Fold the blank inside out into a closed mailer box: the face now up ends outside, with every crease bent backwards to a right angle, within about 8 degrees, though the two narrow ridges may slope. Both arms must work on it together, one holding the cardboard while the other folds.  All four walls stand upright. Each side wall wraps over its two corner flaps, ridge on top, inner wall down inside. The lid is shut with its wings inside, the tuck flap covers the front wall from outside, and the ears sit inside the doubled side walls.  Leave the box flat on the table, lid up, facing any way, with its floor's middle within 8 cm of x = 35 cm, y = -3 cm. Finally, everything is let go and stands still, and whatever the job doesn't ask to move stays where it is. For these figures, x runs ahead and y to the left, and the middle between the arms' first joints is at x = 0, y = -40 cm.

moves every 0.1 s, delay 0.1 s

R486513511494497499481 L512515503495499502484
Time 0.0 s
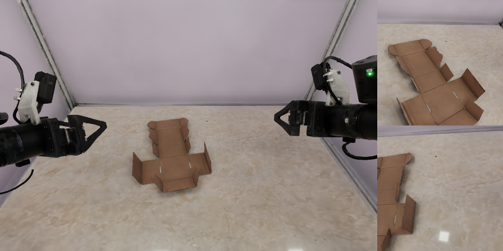C540 R563570341471558577596521520094 L449568331544540580589471466094

R471526523487494497481 L524530506489498504484
R458537533482491496469 L534543508484496506474
R452535538481490497480 L537546509483495506484
R452533537482490498469 L535538509484493504474
R453522534484489500480 L533529510486492502483
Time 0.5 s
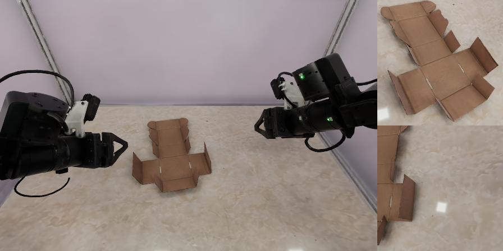C540 R551586351472575560596518523054 L460587333537561570593476472060

R452521536484489500469 L535523511488491501474
R453527535482489499480 L536528511487492502484
R455533532480489497469 L536533509485492503474
R456535530479488497480 L536534509485492503483
R472522517485491498491 L538534507484493503474
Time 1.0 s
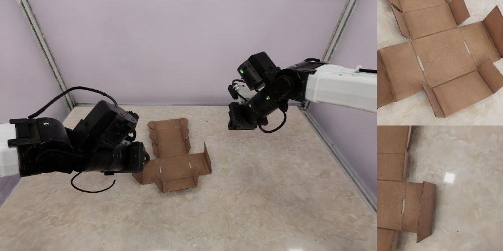C540 R532598367469587538594520529005 L473603337527577558596478484021

R487510504490494499500 L539535505483494503484
R502499492495497499500 L528522501488496502494
R502489495 L515508497493498500500
R500487499 L505496494497499499500
R500486500 L504490496
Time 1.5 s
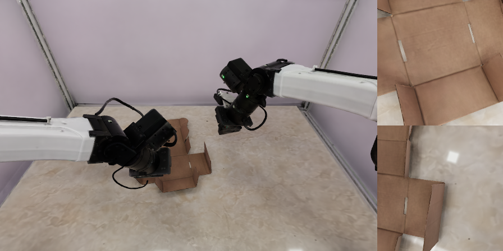C540 R527606370470592525593521531000 L483616340519586546598482493000

R499487501 L504490497
R500489501 L505489497
R501492501 L505490498
R501494500 L503492498
R500494500 L501495499
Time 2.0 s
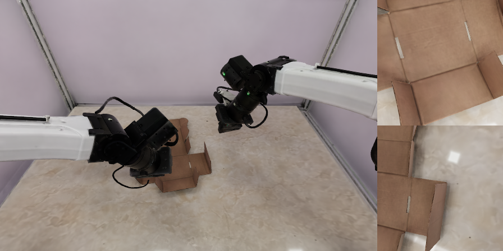C540 R527604370470592525592522532000 L484615340520587546598481493000

R500494500 L499497500
R499495500 L500497500
R499496500 L500496500
L500496501
L500498500
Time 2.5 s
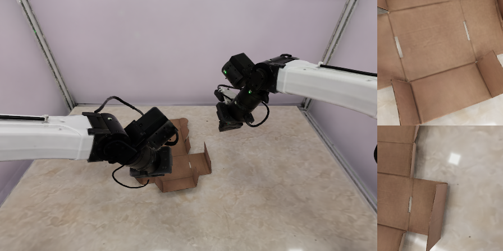C540 R527603370469591526592522532000 L484614339520587546598480494000

hold
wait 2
R482509497
R463517494
R448525492
R439537491
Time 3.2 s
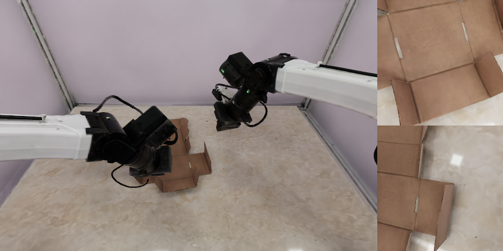C540 R523601369467590527591523534000 L484614339521586546598480493000

R449553495498502498500
R462560499497504497500
R478564504498505497500 L501512502
R487565506500505498500 L502523504
R494571505500504498500 L502534505
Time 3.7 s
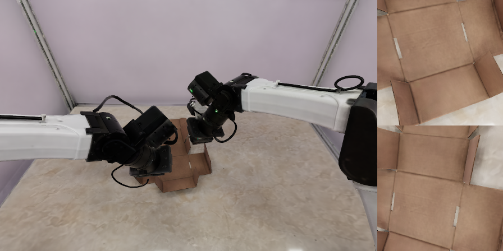C540 R506613365466590525590524535000 L484614340521586547598479493000

R498578502499503497500 L501544505
R497573502499502497500 L501539505
R498564501499502498500 L500529505
R498548501 L500517504
R499536500 L499512503
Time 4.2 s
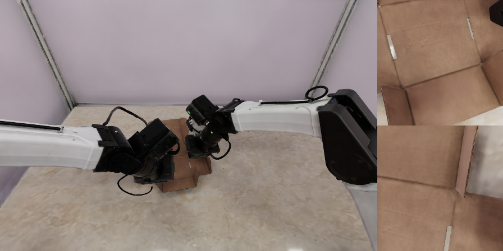C540 R505630366466591526591524534000 L486622340522586547597479493000

R500532499499502498500 L496514502
R502533497498502497500 L495514501498500503500
R504535495497502495500 L495514501498500503500
R506536494497502495500 L496512500498501503500
R506535493496502495500 L497507500
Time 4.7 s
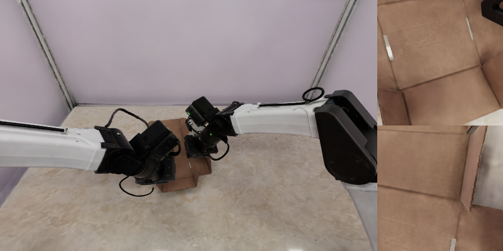C540 R503631367464589528590526534000 L486624340522586546598479493000

R506534493497502495500 L498502501
R505533494497501495500 L499499502
R505533493497501495500
R505530493496501495500
R504520495497501496500
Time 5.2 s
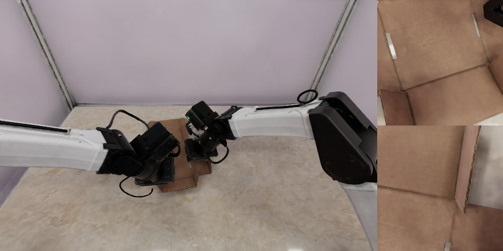C540 R504636366466590527591524533000 L485625341521586546598480493000

R501506499
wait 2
R500500500 L500495500
R500500499 L500492500
R499501498 L500506500
R499502498 L500521500
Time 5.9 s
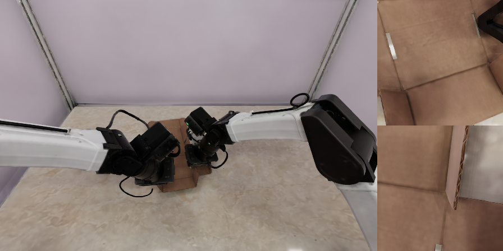C540 R505639365468591526592523532000 L485625341521587546598480492000

R499501498 L500527500
R499501498 L499531500
R499501498 L495519500
R499502498 L492507501502499498500
R499501498 L487502500502499497500
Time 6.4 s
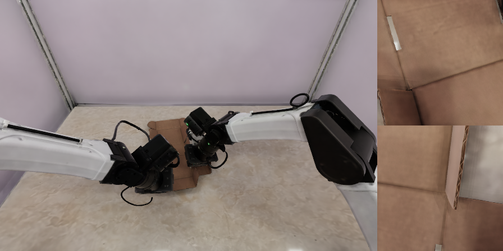C540 R505639365469591527592522532000 L483635340519588544598482493000

R499501498 L484498499502500497500
R499502498 L483496499503500497500
R500502498 L484495500503500496500
R500501498 L489498501503501496500
R500501498 L493503501503501496500
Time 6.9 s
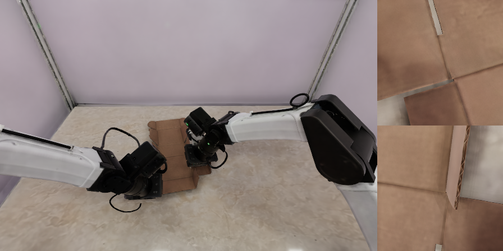C540 R505639365469591527592522532000 L475639338518588544598483494000

R500501498 L499500502503501496500
R500502498 L502496502503501496500
L504485503503501496500
L503478502502500497500
L505465502502500498530
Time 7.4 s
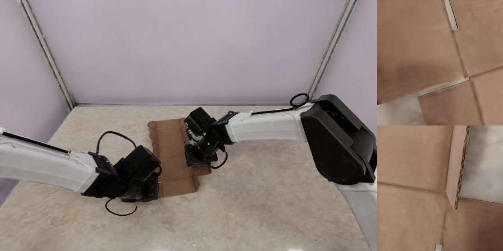C540 R505639365469591527592522532000 L473641338520587545598482493000

L508453503501500498530
L504444507502500498540
L496440508501500498528
L482451512502497502534
L474460518502493507520
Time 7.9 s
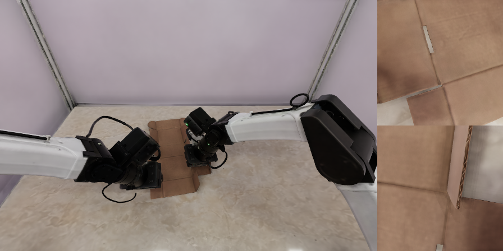C540 R504639365469591527592522532000 L474627340522586547598479493054

L468474530505488512509
L464483539508484517500
L459491547510480521500
L456498550510478524500
L466497535508483519500
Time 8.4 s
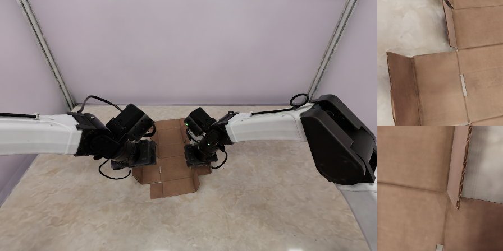C540 R504639365469591527592522532000 L464619353504584554599491507069

L477493520507489512500
L487490507505494507500
L493489504504496504500
L495490503503497503500
L496490503503497502500
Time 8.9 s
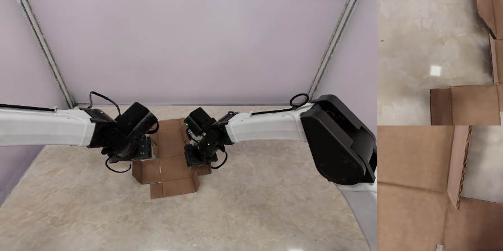C540 R504639365469591527592522532000 L458621360488582557599503516069

L498492503503497501500
L499494502502498500500
L500496500
L501498499
L502498499
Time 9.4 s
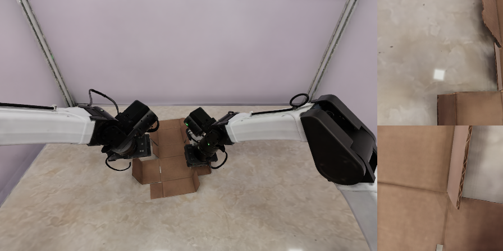C540 R504639365469591527592522532000 L456619360485580558598505519069

L502498500
L502498500
L502499500
L502499500
L502499500
L502499500
L502499500
L502499500
L502513500
L501528500
L501542500
L498556497
L499555498
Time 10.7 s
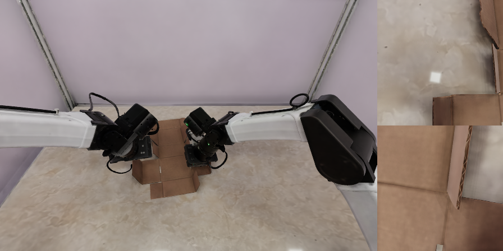C540 R504639365469591527592522532000 L457623361486579560598502520069

L499547498
L500531499
L500520499
L499516498
L497517496
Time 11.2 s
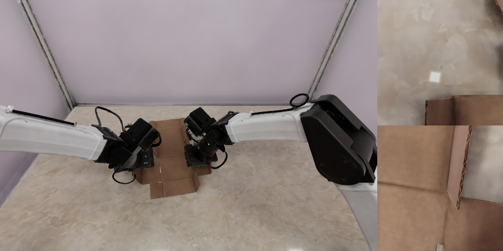C540 R504639365469591527592522532000 L458632361487579560598502520069

L495518495497500503500
L495518494497500503500
L495517494497500503500
L496511495498500502500
L498504498
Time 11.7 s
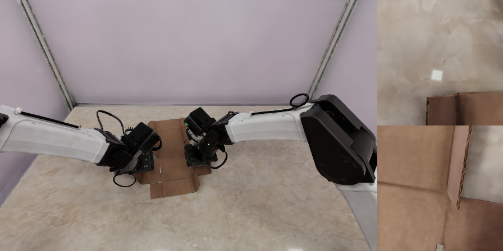C540 R504639365469591527592522532000 L457636360485580558598504519069

hold
hold
hold
hold
L502499501500500500477
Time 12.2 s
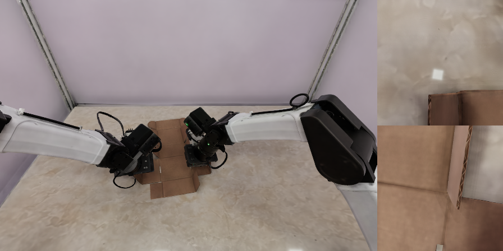C540 R504639365469591527592522532000 L457637360485580558598504519069

L504498501500500500477
L506498501500500500462
L508498502500500500476
L509497503500500500462
L510495505500499500476
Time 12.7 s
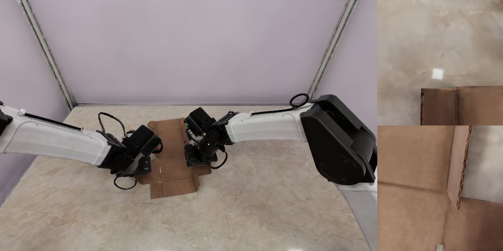C540 R504639365469591527592522532000 L458637360486580558598504518017

R497481496 L507494505500499500489
R495461492 L504496504
R493448486 L504496504
R490435482 L504495504
R491436478504501503500 L504495504
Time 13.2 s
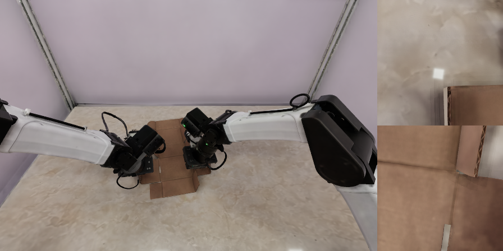C540 R504638361472594521592520533000 L459637360485580558598505518000

R495437474506502505500 L504495504
R498444467507503506500 L503495505
R500455461506503506500 L501497503
R499475478506503506500
R497489497507504507500 L498501500
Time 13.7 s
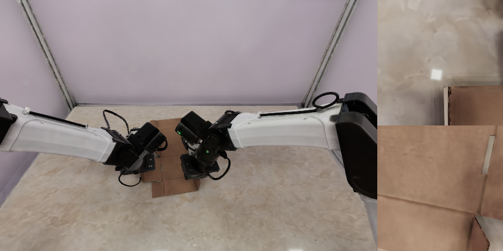C540 R504631344475595519592518534000 L460636361486580558598504519000

R494494514508504509500 L498501500
R493494520509504509500 L498501500
R496486522509504509500
R500481524508504508500
R508479524507504507500
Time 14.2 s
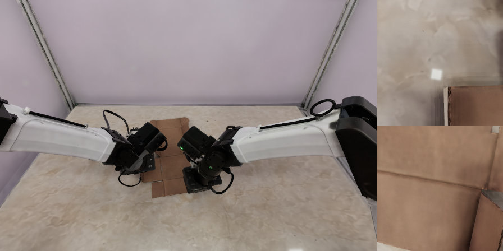C540 R506637340474595519592518534000 L460636361486580558598504519000

R512477524507503507500
R513478523508502508500
R514479522508501508500
R511484520507500507500
R508490518506500505500
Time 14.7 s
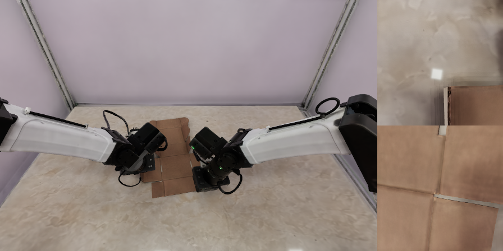C540 R512640343472594521593520531000 L460636361485580558598504519000

R505490516506500504500
R505490516506501503500
R505482516505501502500
R505474516505502501500
R503461515505502501500
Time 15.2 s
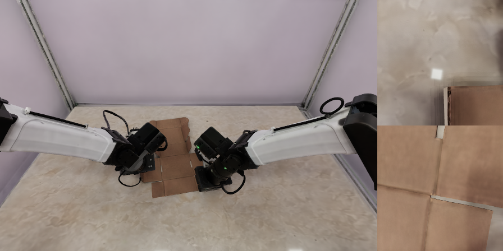C540 R513640343468592522591523533000 L460636361485580558598504519000

R499447514505502501500
R499448515505502501500
R495449517507502504500
R494455517508502505500
R495460516508502505500
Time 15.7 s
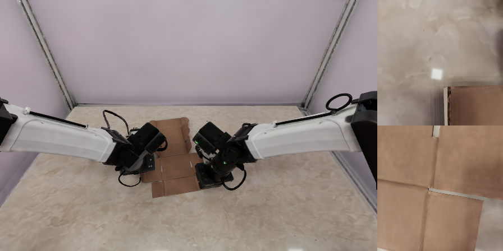C540 R514636343473594520592520532000 L460636361485580558598504519000

R494461517508502506500
R492460518508502507500
R491463516508501507500
R494472513506501505500
R498487507503501502500
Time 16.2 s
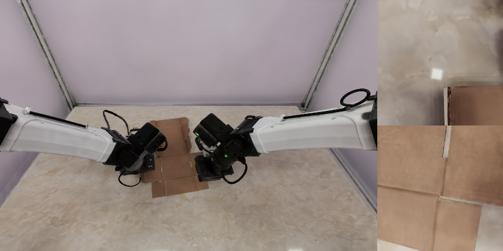C540 R512628346469592525592522532000 L460636361485580558598504519000

R501501502
R502508499
R502508498
R501508498
R501507498
R501507498
R501507498
R501507498
R501507498
R501506498
R501506499
R501504499
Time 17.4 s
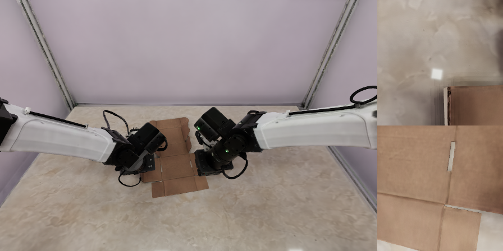C540 R512626347468591527592523532000 L460636361485580558598504519000

R501502499
hold
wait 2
R499499517
R497497535
R494494552
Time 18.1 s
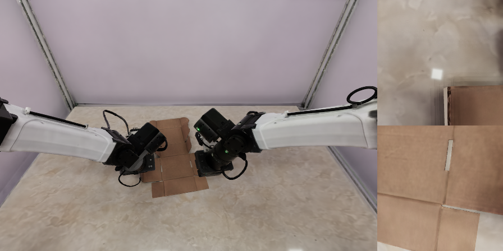C540 R513627348470592526592521532000 L460636361485580558598504519000

R491488560
R494497544500497502500
R498510527500496502500
R509513510499496501500
R516509505499497501500
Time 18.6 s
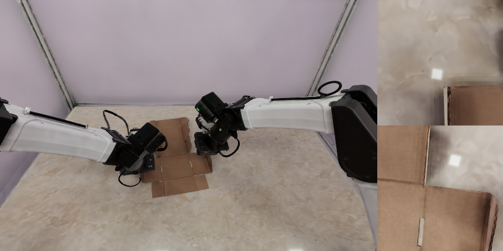C540 R513629368471592528593520530000 L460636361485580558598504519000

R521501505500497503500
R524495508501498504500
R527492511503498505500
R527488513505498506500
R519488512507497507500
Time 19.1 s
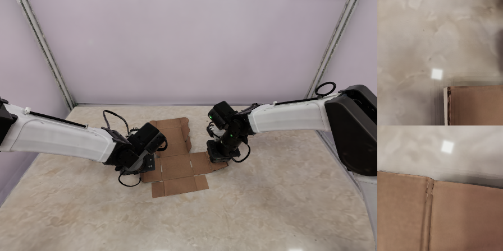C540 R525639368475594521594518529000 L460636361485580558598504519000

R512490512507497507500
R504493510506498506500
R500497507505498504500
R500497506504499503500
R500497504504500502500
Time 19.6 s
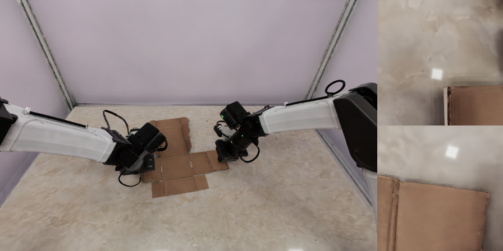C540 R530639370470592523592522532000 L460636361485580558598504519000

R500484503503500502500
R499471502
R491454508
R482436514
R481439516503500502500
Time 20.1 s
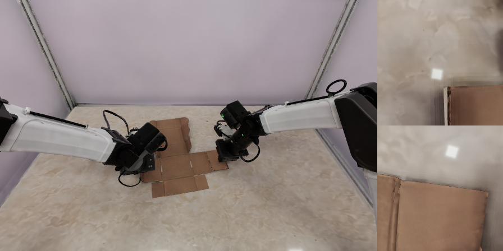C540 R530637371470593523592522532000 L460636361485580558598504519000

R487456510503501502500
R496485495
R500496490497500498500
R497493494
R496492496
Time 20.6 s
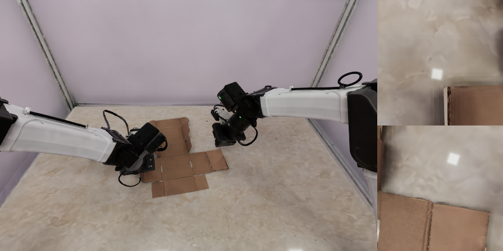C540 R527626375469592525592522532000 L460636361485580558598504519000

R495491499
R495490501
R497490503502501502500
R498490504502501502500
R498491504502501502500
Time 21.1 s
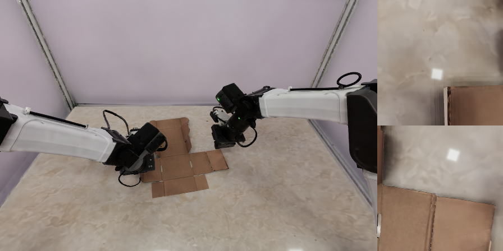C540 R526626374470592524592522532000 L460636361485580558598504519000

R498491504502500502500
R499492503
R499494502
R500495501
R500496501
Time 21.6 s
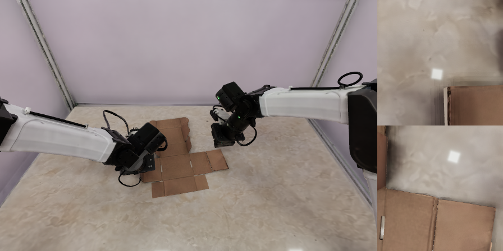C540 R525625374469592525592522532000 L460636361485580558598504519000

R500497501
hold
hold
R500502501
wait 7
R481502508502499501500
R462502515503499503500
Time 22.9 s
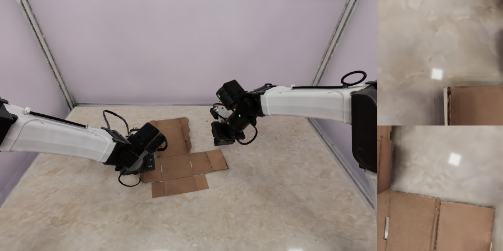C540 R525623375468591526592523532000 L460636361485580558598504519000

R445503522504499504500
R437515520502498503500
R439525516499499501500
R444528515498500500500
R466540508497501499500
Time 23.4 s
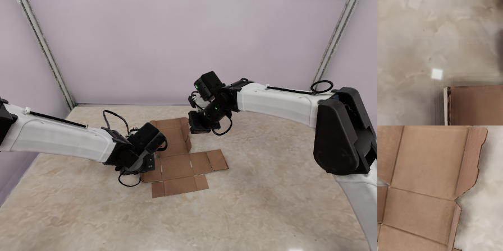C540 R502618385458584534588528539000 L460636361485580558598504519000

R487553500495502497500
R504559493493502495500
R506556496495503496500
R509545499496502497500
R514538501497502497500
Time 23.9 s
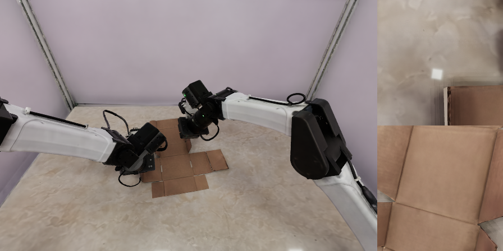C540 R496627386457584533587529540000 L460636361485580558598504519000

R520531503497502497500
R523526504497502498500
R526520505
R526513505
R519507504
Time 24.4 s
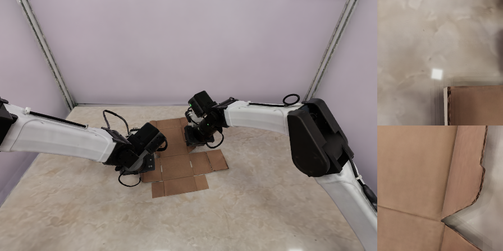C540 R503637387462587531590527536000 L460636361485580558598504519000

R512500502
R506498501
R504498499
R502491498
R503484497
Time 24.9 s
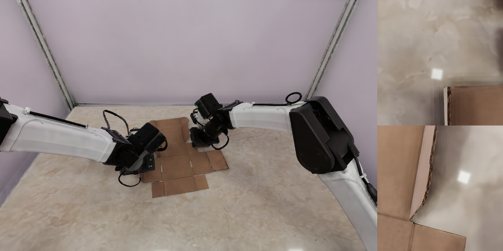C540 R507639388461586532589527536000 L460636361485580558598504519000

R500470497
R497457496
R482457514508497504500
R469462530516496506500
R460474543522495508500
